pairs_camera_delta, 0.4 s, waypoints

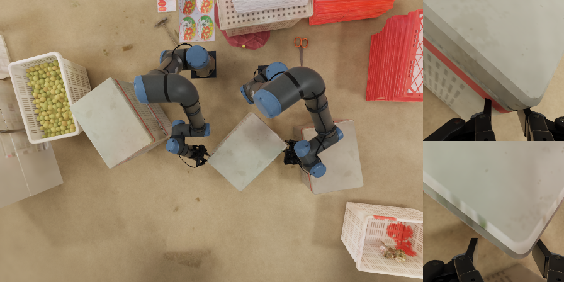R 452 32 1371, -22 -36 91, 7 -93 -35, 60. L -22 109 1442, 63 27 72, -13 96 -25, 30. Camera 1617, -11 13 -99

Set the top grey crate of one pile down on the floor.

R: position x=-3 y=-1 z=+6 rotation rx=+0.0 ry=-0.5 rz=+0.0 grip=-13 | L: position x=+4 y=-1 z=+3 rotation rx=-0.2 ry=+0.5 rz=-0.2 grip=-30
